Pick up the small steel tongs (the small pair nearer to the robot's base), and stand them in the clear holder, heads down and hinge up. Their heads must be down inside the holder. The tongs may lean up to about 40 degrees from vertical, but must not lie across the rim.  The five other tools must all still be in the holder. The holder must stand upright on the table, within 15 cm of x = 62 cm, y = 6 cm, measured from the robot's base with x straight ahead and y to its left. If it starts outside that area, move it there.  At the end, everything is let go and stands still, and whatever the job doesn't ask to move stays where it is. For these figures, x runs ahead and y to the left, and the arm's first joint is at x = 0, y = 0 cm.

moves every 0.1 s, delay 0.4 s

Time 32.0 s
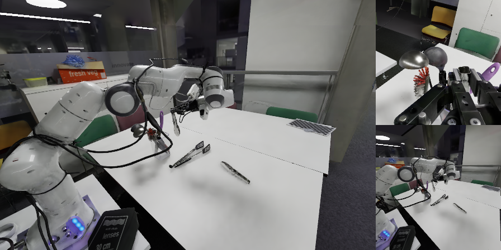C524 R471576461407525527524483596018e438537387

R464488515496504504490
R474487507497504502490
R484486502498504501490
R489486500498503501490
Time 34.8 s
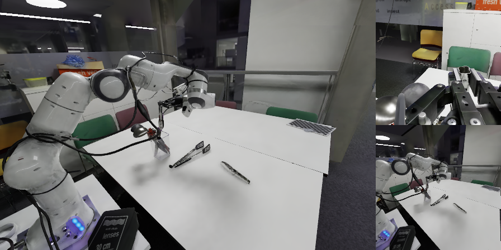C524 R450569481407509535534497594018e427524390

R499499498
R499499498
R499500498
R499502499
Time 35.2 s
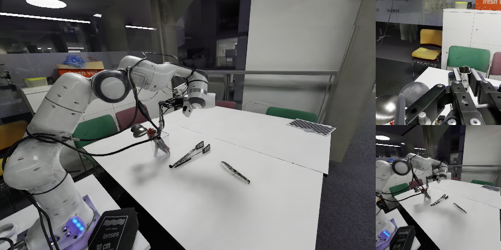C524 R451569481407510535534497594018e428525391

R498514500
R497525501
R496541502
R495553503
R495558504
R494558504502501497490
R494550503502501497490
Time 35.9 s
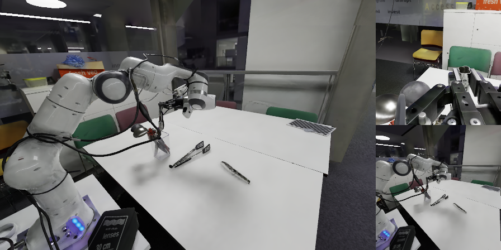C524 R450572481406508534534498594018e428527391

R495543501501500496490
R495536500501500496490
R495533500501500496490
R496532501501500496490
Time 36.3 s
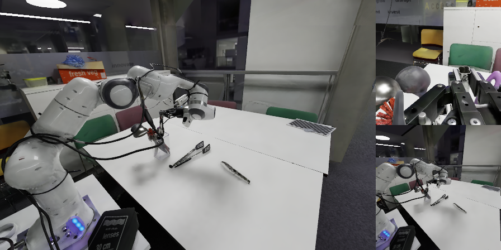C524 R449587483406507534534499594018e431533394

R496532501501500496490
R496533500501500496490
R496534500501500496490
R496535500501500496490
